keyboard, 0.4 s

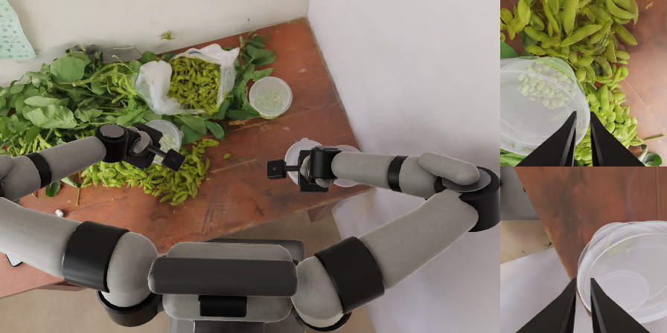R 158 1079 294, 0 100 0, 3 0 100, 13. L -251 1079 355, -1 100 -1, -43 -1 -90, 13. Camera 1186, 1 96 29, 100 -1 0

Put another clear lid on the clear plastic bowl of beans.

R> d2 f7 s3 x13 L> a2 f7 x13
